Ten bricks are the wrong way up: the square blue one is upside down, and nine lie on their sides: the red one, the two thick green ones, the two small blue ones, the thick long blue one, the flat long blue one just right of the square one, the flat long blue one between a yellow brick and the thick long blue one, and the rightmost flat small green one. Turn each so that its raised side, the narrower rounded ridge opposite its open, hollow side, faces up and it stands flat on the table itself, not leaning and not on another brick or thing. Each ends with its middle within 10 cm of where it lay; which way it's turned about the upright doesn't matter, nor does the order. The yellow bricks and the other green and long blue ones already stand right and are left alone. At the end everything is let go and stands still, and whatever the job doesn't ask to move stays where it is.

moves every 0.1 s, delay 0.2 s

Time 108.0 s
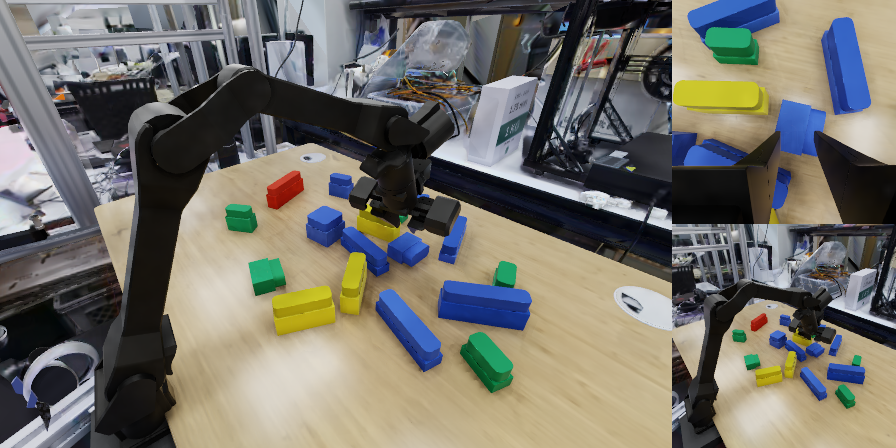C533 R529584376526590535578501438041

R501507498499506501511
R500503499
hold
hold
hold
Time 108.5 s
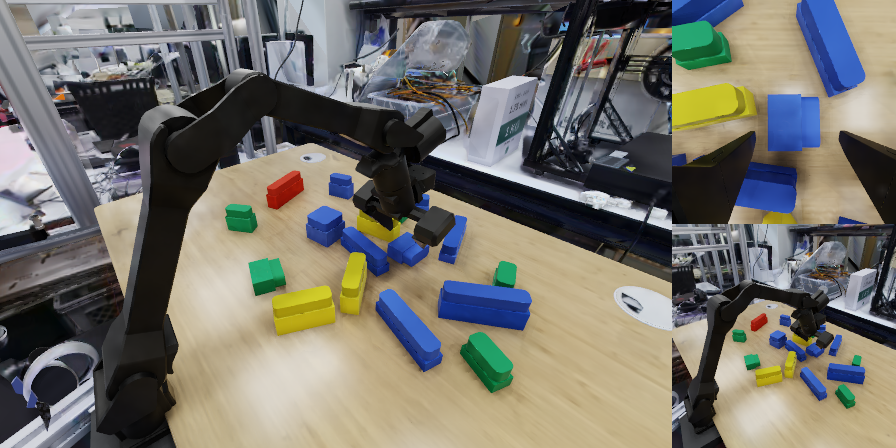C533 R530587374529592525566500425077

R502510502
R504521503
R504524503
R503519503
R502512502
R501507501
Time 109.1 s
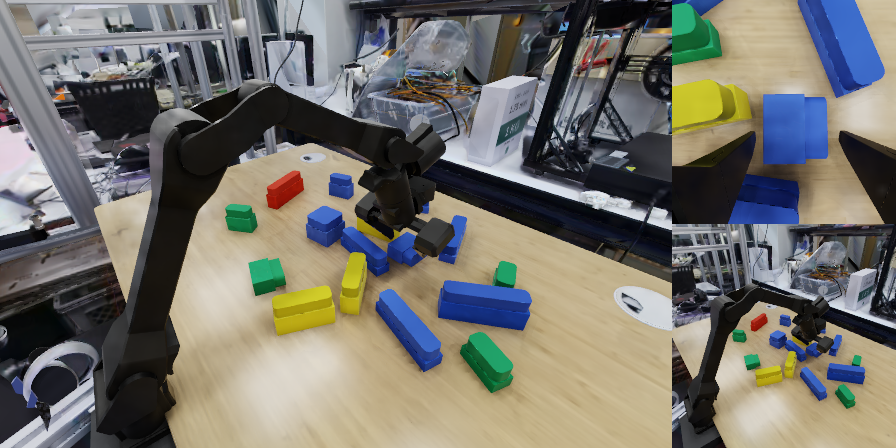C533 R531594375529592525566500425077

R500503501500500500469
R500503501500500500469
R500502501500500500483
R500500500500500500495
R500501500500500500495
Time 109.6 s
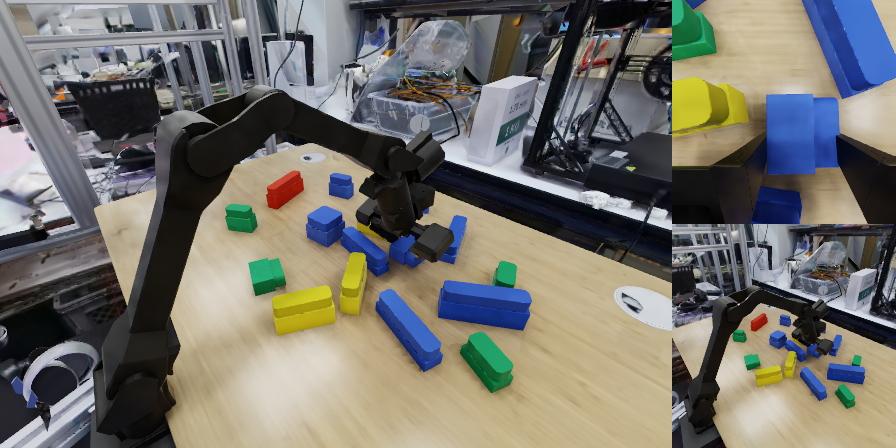C533 R531596376529592525566500425051

R500501500500500500495
R499501501500500500505
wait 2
R498494498
R497487496
R498481489500513502500
R501477482500525503500
R505485477501535503500
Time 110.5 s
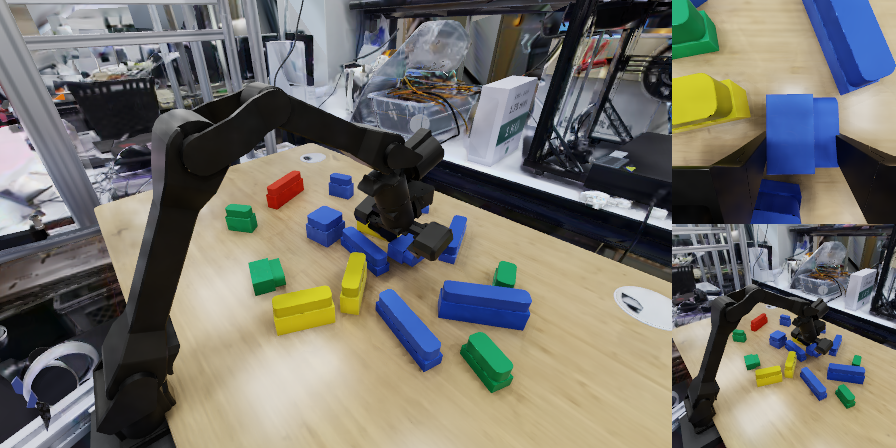C533 R530594375528593524564500423052

R507495477501537502500
R507503479501536500500
R508507480501534499500
R508510485501526498500
R506513488501520498500
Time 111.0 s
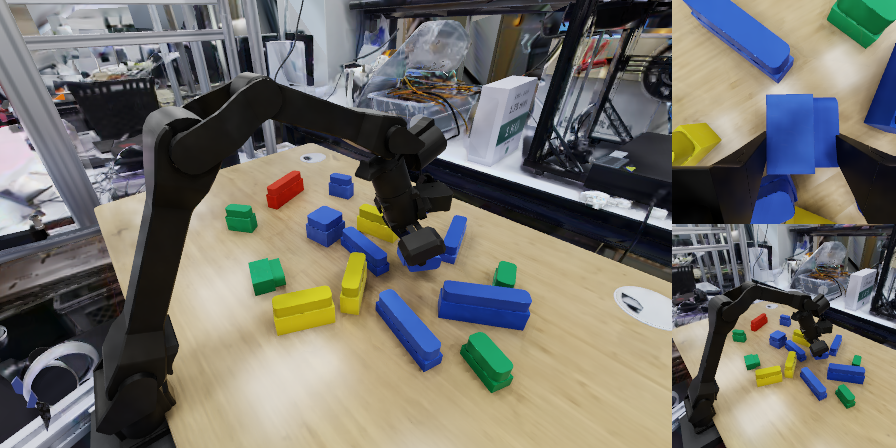C533 R533590364535594504511500401052

R504512494501510498500
R502509498501504499500
R501504500
hold
hold
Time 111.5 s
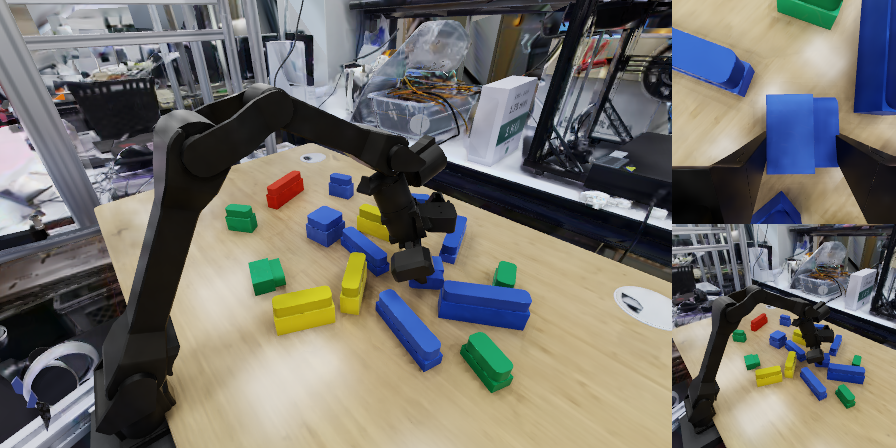C533 R535596360537593496488501401052

R501498501
R501498501
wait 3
R500499501500500500517
R500499501500500500517
R500491500501501500510
R499484499
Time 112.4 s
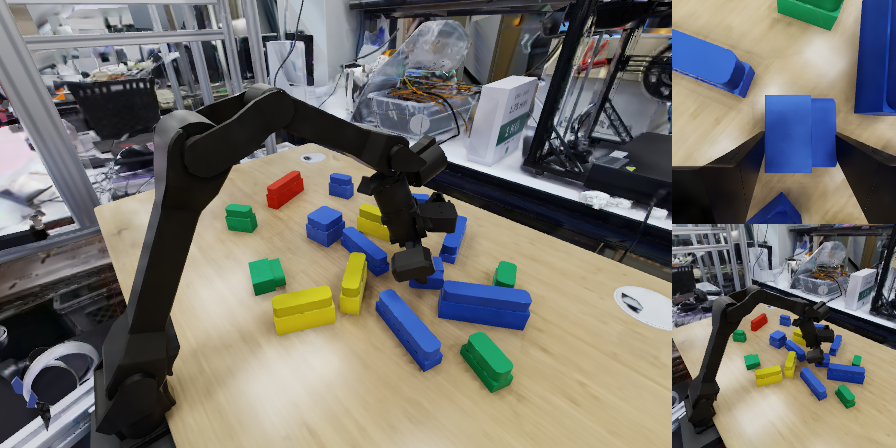C533 R535596360538593496488501401064

R499479498508512504500
R498479497516522507500
R499484497520530510500
R500490497520531511500
R500495498520532512507
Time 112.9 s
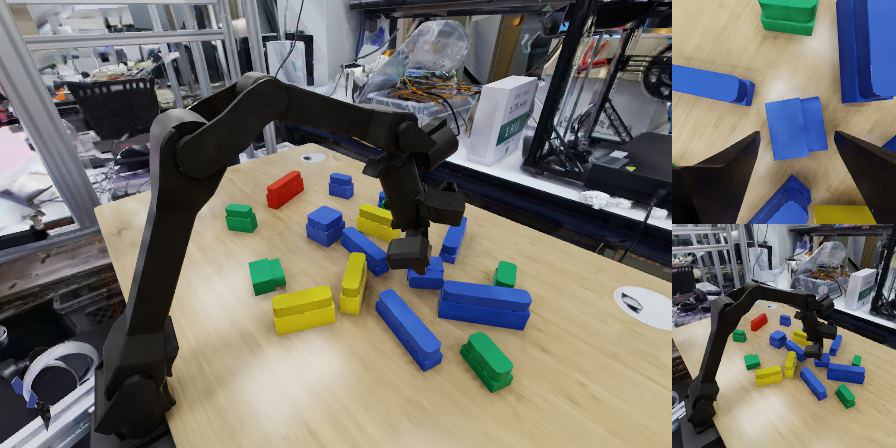C533 R535588359532595502467513407068

R500498497520533513507
R500499497519534515510
R501499497519534516505
R501501498518534517509
R501502498517534518505
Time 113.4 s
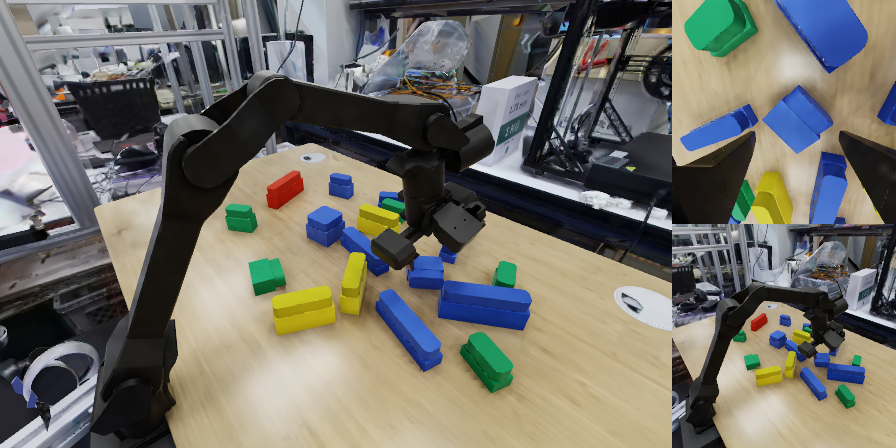C533 R535585358517597518418524448079

R502502498515532517500
R501503499514528516500
R500504499509519511500
R499506501505511507500
R500504500502504503500
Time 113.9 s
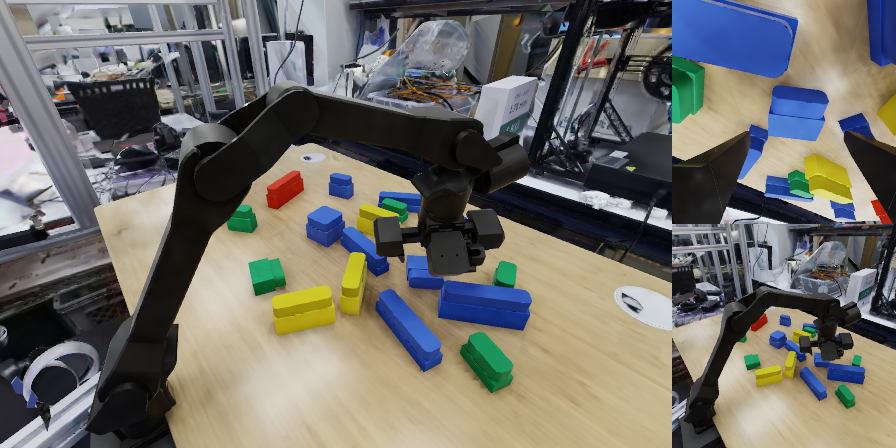C533 R536586357506593537400504505086

R499502500
hold
hold
hold
hold
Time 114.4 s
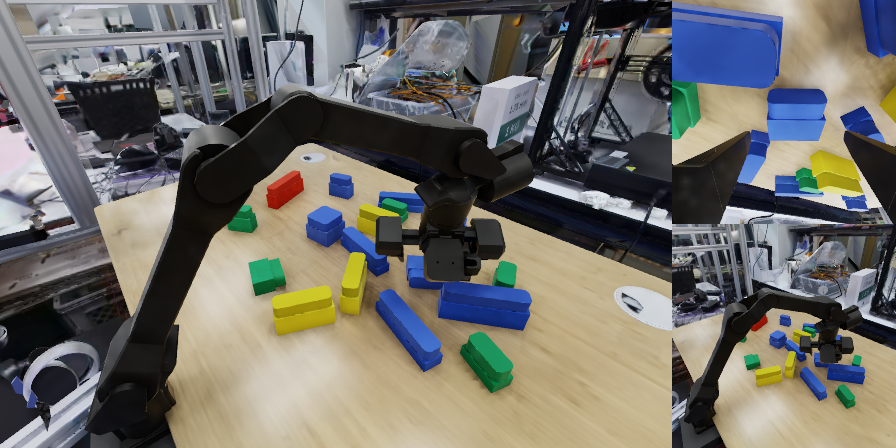C533 R536587357505592539401500511086

R501511504500501501500
R501520507
R502524506
R501520504
R501512502
R501507501
R500504500500501500468
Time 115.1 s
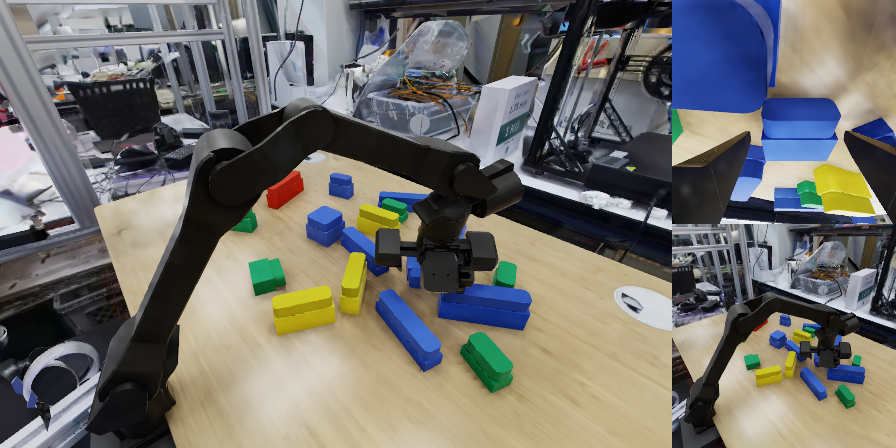C533 R536596360504592539401500512086

R500503500500501500468
R500502499500501500483
R500501500500500500495
R501500499500500500495
R501500500500500500495
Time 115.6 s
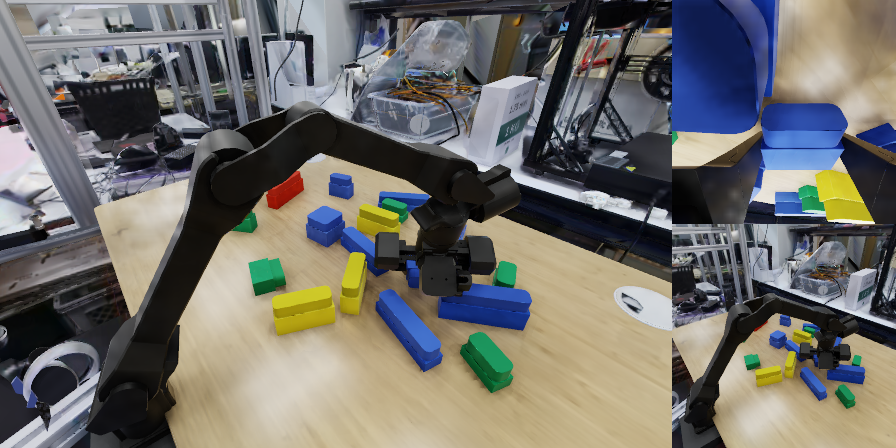C533 R536597360505592539401500512060

R500493500499498498505
R500487501499495497500
R501483504495484489500
R501483506491475482500
R501487508487469477500
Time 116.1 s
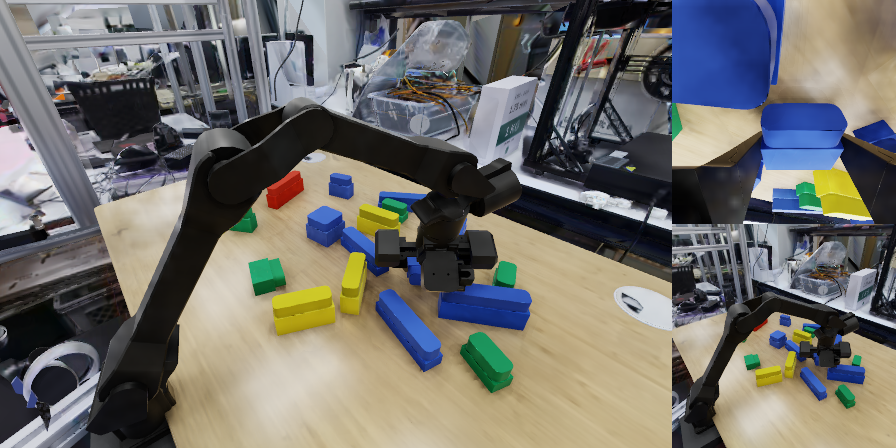C533 R536595360505592538401501510060

R501490509486467476500
R502492508485467476500
R502493508485467476500
R502494509484467474500
R502494509482467473500
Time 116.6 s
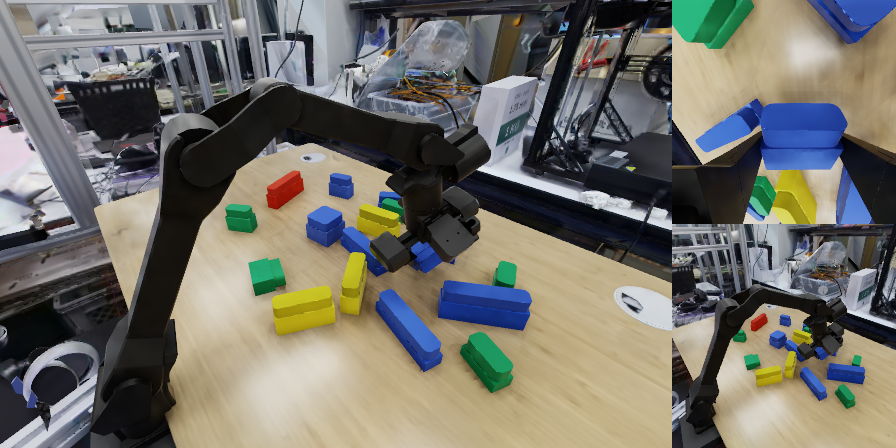C533 R537589364524593527420535451060

R502495509481469473500
R502496509481470473500
R502498509479472472500
R503497510478473471500
R502500509479477473500
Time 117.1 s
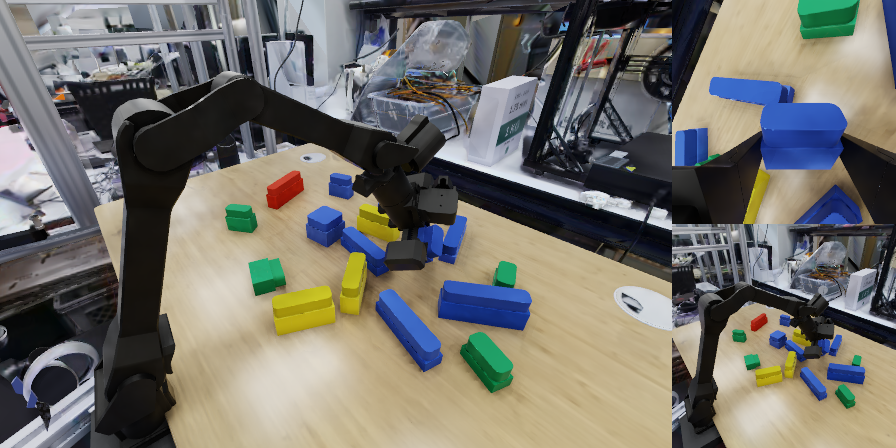C533 R538587369551583522480536409060

R502502508481480475500
R502507507485486480500
R501512506487489483500
R501514503493495491500
R500513501497498497500
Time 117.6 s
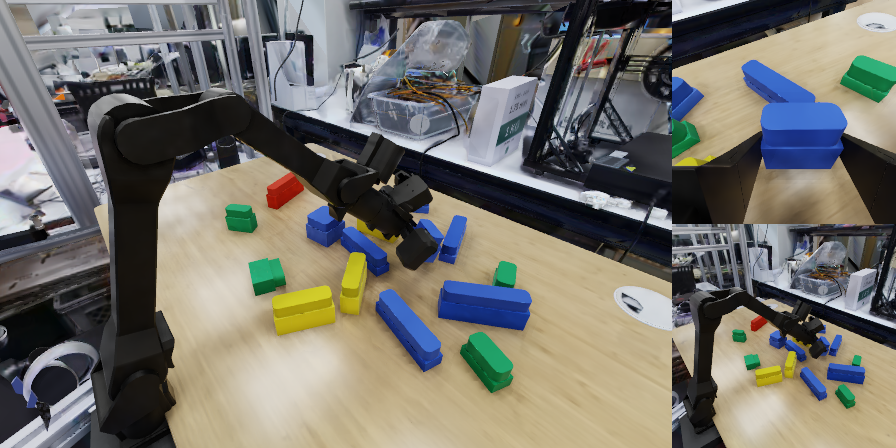C533 R539589373574563523525505403060

R497508499500500500514
R492507498
R494504498500500500496
R499500499500500500484
hold
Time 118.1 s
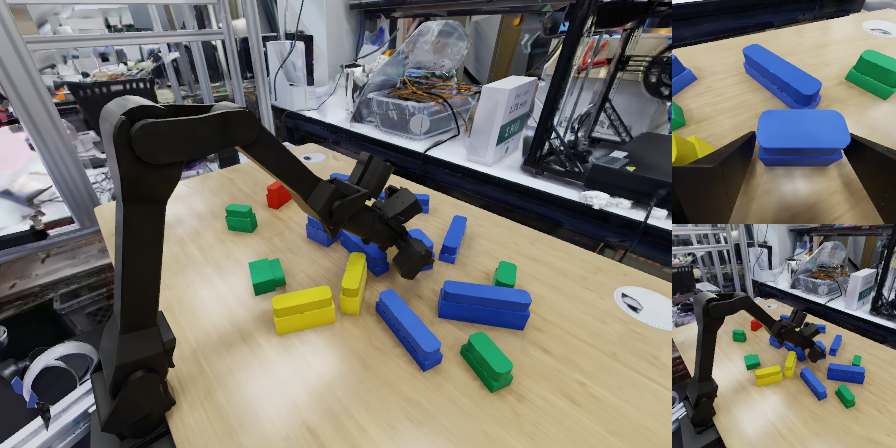C533 R537594373576560523529499404069

hold
hold
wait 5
R500499500500500500515
R500500500500500500515
R495493499500500500507
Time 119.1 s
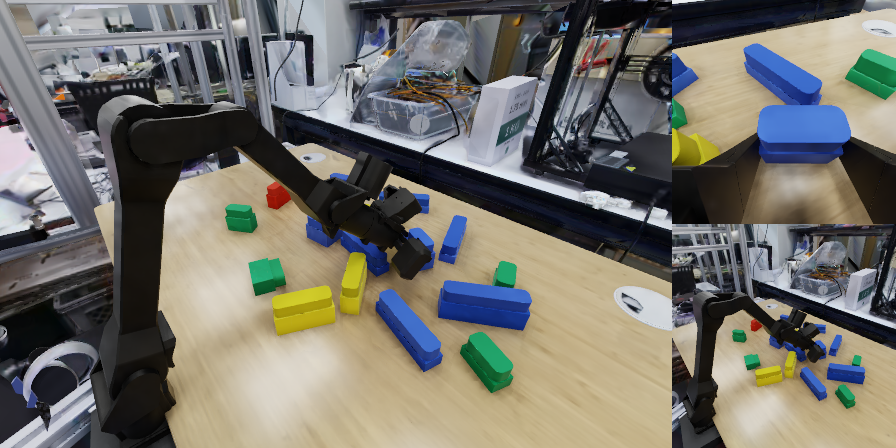C533 R537594373576560523529499404065

R490488497
R474479493499499505500
R462471490498497508500
R449476490495494517500
R442487491493492524500
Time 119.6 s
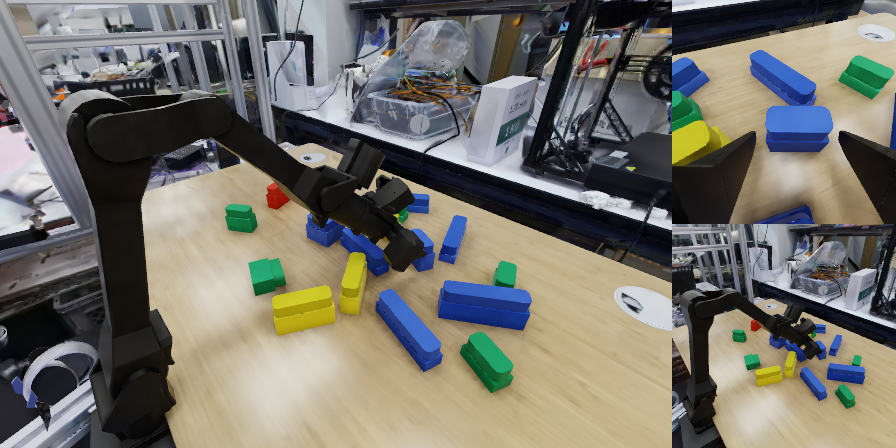C533 R530587371574563523530499405076

R437496491491492531500
R437501492490493533500
R438505492489494534505
R440508492488496534505
R437511492486499537507
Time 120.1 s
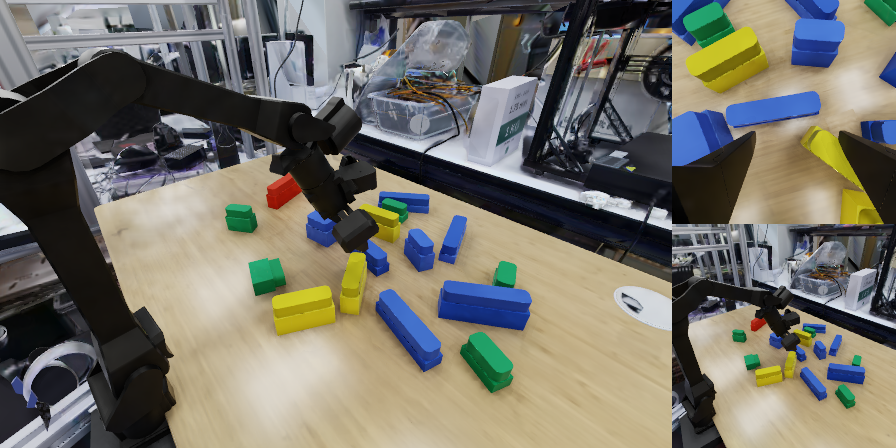C533 R501581367535592519540503409077

R435512491484501538500
R441512492484502534500
R449512494484503530500
R466510496488503520500
R478509497492502512500
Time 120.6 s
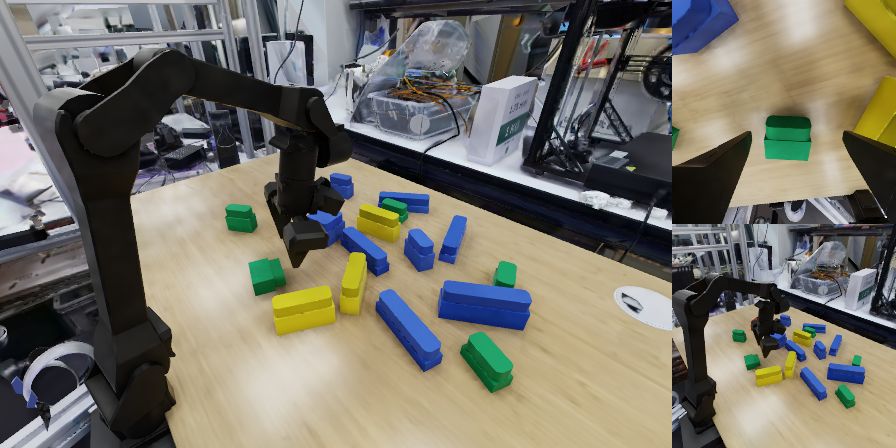C533 R471585362476597494538503407084

R491505498497501505500
R497502499
hold
hold
hold
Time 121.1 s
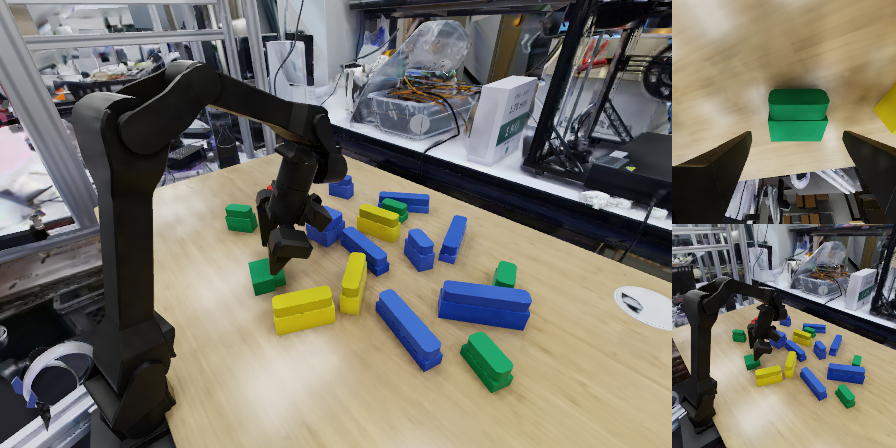C533 R464588362462591486535501406084

R498511499
R496521498
R495523498
R496520499
R497513499
R498508500
R500503499499500501470
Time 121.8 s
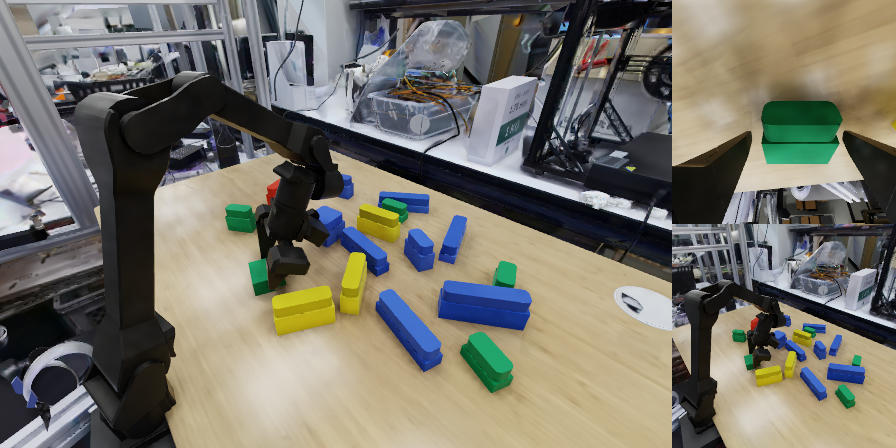C533 R462596361462591486535500406084

R500502498499500500470
R500501499500500500483
R500501499500500500495
R500501500500500500495
R500501499500500500495
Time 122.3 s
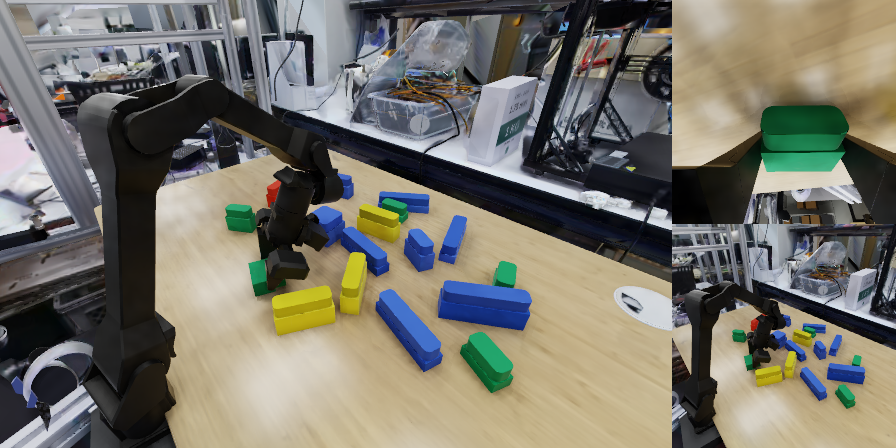C533 R462597360461591486534500406060

R500501500500500500505
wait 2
R501493501503498499500
R502486503506497498500
R505481508519491490500
R507480513529487484500
R507483515534484479500
R507486515534483478500
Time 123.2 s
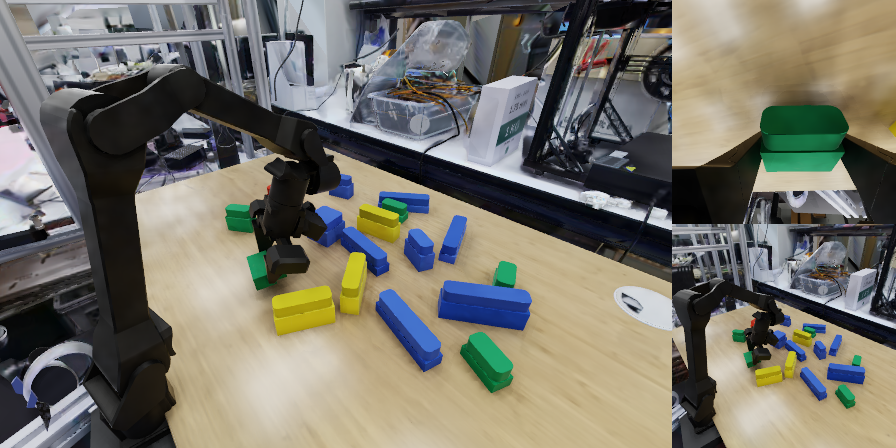C533 R463592362470595499542512410060

R507488515534482474500
R507488515534482471500
R507491515533483469500
R506492514532485468500
R505495512529487467500
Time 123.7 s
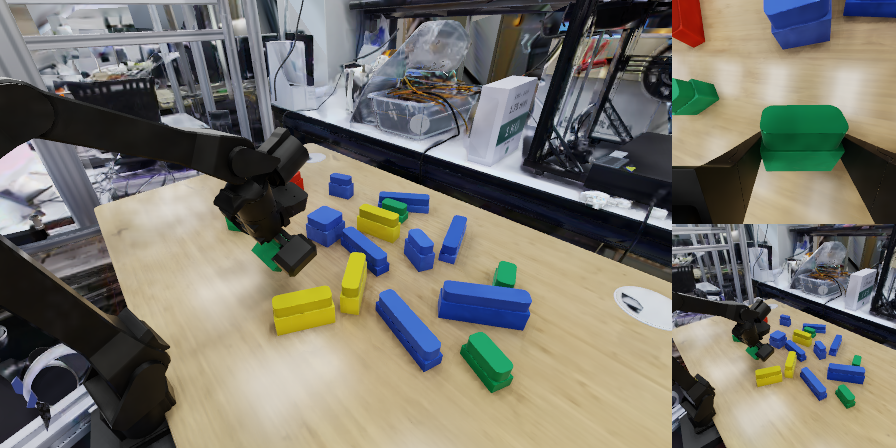C533 R466587370502586551576532444060

R505498511527488467500
R504503508520492474500
R503506506514495481500
R501511504508497489500
R501513502505498493500
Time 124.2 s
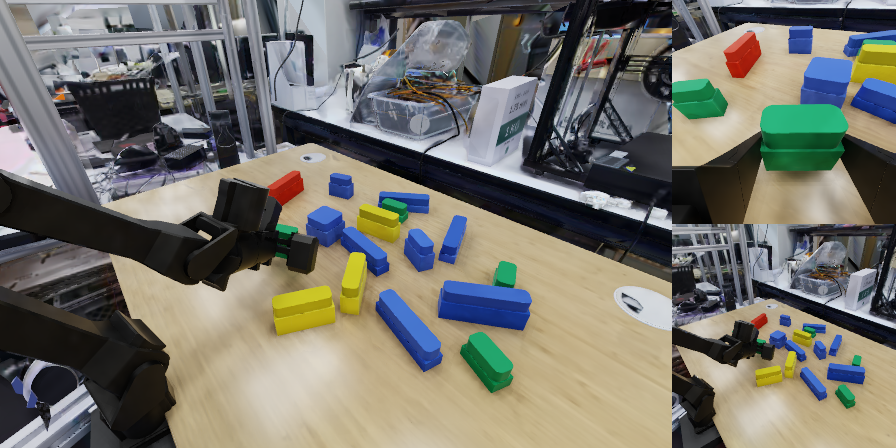C533 R469587375522548585596506472060

R500511501502499497500
R500509501
R500505500
hold
hold
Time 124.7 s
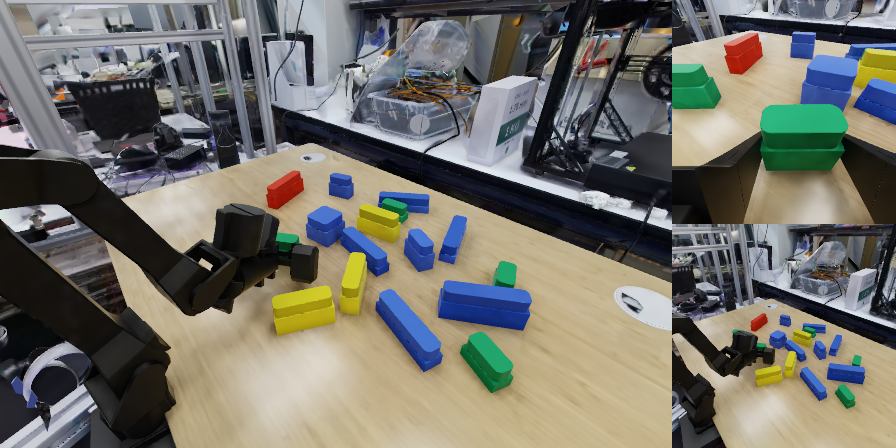C533 R469592376524541588597500474060

hold
hold
R500499500501500500517
R500499501500500500517
R500494500500500501511
R500489500
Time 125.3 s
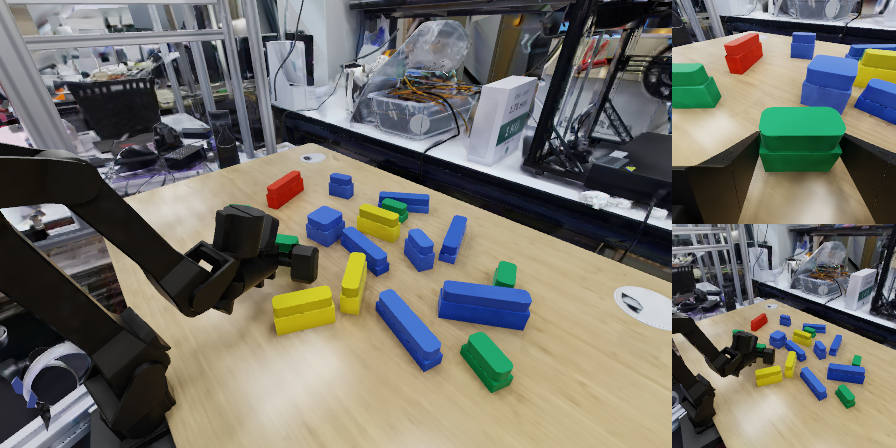C533 R469592376524540588597500474073

R498476497500501500500
R498465494
R493461486499503499500
R491461480499505498500
R487465475499505498509
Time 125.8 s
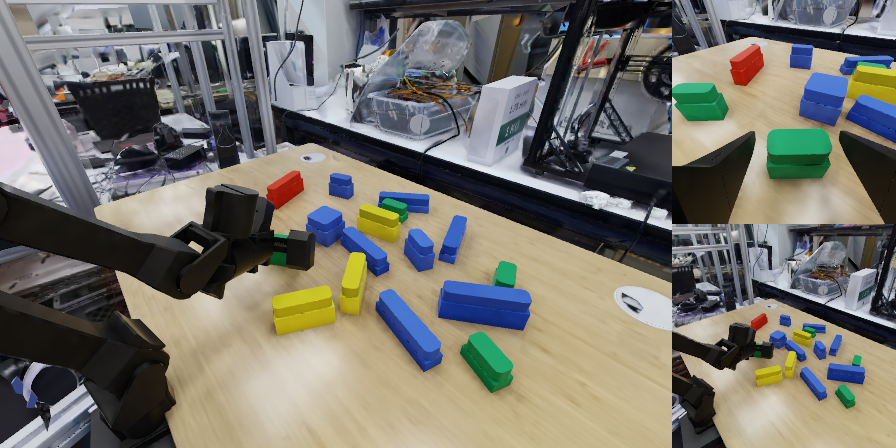C533 R468582374525541588596500473077

R487468473499506498509
R490478479499504499505
R493486486499503499500
R497493494
R499497498
